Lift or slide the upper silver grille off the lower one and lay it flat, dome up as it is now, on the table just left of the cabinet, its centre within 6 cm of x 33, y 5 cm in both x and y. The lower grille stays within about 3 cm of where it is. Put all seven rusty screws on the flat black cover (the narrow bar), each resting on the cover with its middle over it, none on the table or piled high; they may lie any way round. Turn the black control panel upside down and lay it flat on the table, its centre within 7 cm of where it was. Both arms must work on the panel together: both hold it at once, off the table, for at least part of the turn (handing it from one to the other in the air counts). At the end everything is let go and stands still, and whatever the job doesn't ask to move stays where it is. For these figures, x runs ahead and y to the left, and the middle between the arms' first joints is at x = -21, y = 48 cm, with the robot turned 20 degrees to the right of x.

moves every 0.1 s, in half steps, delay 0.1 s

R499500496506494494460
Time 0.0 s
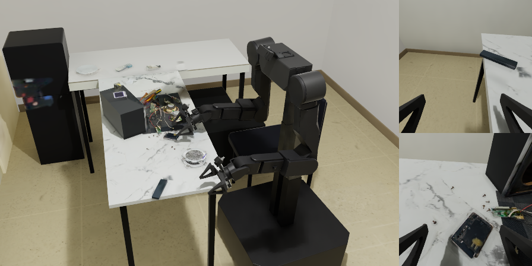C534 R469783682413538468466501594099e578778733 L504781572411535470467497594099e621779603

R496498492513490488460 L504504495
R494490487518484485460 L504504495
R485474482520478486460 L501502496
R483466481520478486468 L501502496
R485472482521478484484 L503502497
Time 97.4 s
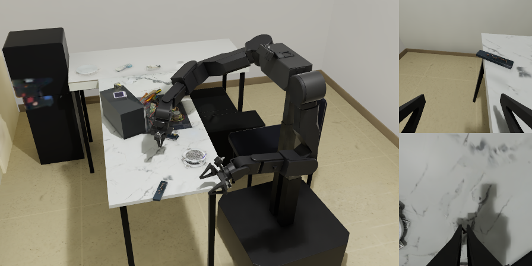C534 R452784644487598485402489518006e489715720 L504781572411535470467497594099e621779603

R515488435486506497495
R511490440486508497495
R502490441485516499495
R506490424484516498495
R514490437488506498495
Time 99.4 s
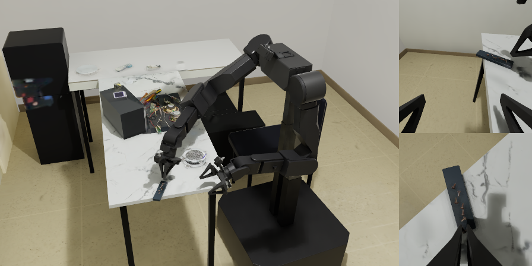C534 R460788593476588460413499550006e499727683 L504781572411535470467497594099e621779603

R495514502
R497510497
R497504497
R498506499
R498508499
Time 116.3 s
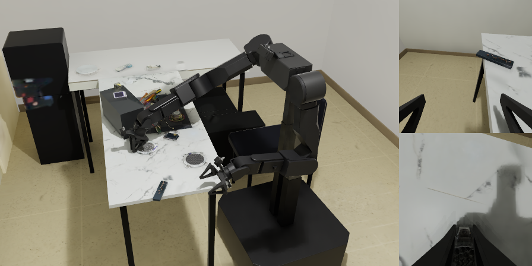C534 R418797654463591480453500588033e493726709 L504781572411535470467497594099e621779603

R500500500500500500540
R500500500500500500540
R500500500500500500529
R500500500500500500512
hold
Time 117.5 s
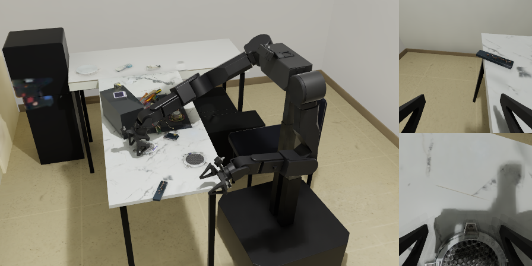C534 R421793652467592480451501587099e493726711 L504781572411535470467497594099e621779603

R541438564511472498500
R553466559514470497500
R545492535510478495500
R549500530511476493500
R557496544515472493500
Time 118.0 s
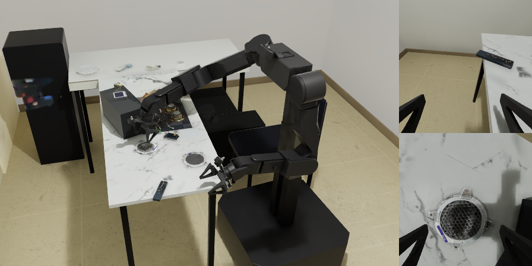C534 R431783662476595481435498576099e494723729 L504781572411535470467497594099e621779603

R538494548511482498500
R540496555512482496500
R556496550516474491500
R543496539513480494500
R541498546513480494500
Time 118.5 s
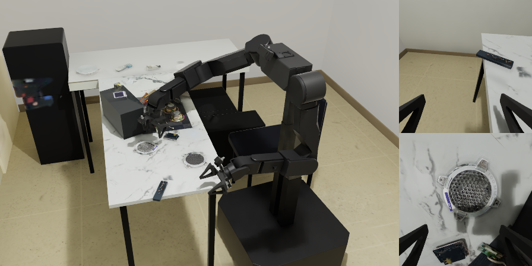C534 R442781669485598486421497561099e496721739 L504781572411535470467497594099e621779603

R556496550514474490500
R543496547512482496500
R541498551512482496500e504462542
R555500549515476493500e503456539
R538494548516478497500
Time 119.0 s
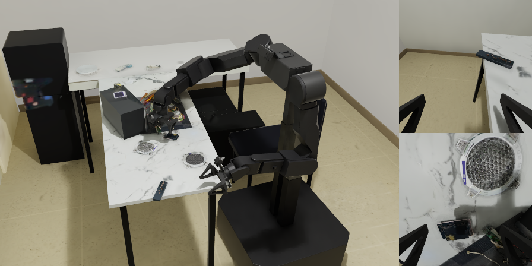C534 R455782677496600492411500546099e497718746 L504781572411535470467497594099e621779603

R519486536508484501500
R519496530507486498500
R524510534510488497500e498466516
R519512535509492499500e497462514
R508500532510492501500
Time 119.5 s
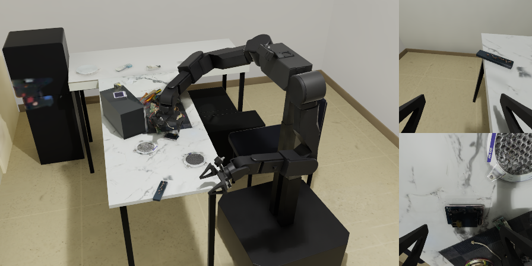C534 R463784682501600498406502534099e498714750 L504781572411535470467497594099e621779603

R497496520
R495502515
R494508517
R494512517e494476500
R494516517e492476497
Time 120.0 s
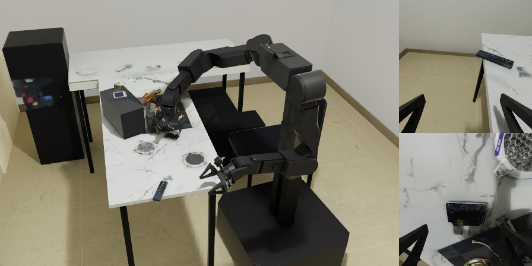C534 R464786683501600498405502531099e497712750 L504781572411535470467497594099e621779603

R493508521506500502500
R486496514
R489494513
R489494513
R491494514
R491494514
R491494514
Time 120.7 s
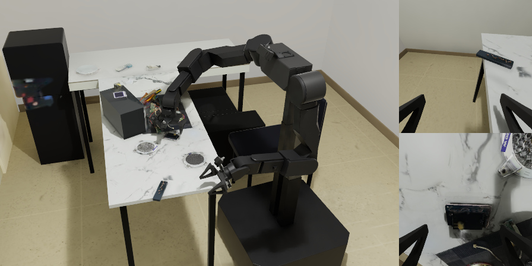C534 R465789683502600499405502531099e496711749 L504781572411535470467497594099e621779603

R490494511
R492496510
R494498511
R497500509
R498500506
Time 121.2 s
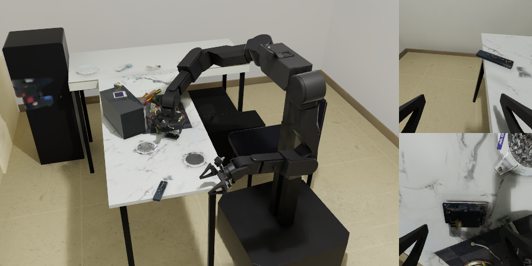C534 R464788685501600500405501531099e496710749 L504781572411535470467497594099e621779603

hold
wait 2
R499516502
R499528502
R503536503
R509532499
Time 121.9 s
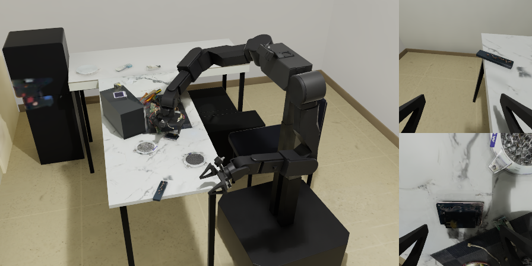C534 R462789686499600499405499532099e496710750 L504781572411535470467497594099e621779603

R514534497
R517536493
R519536490
R518534485
R519528481
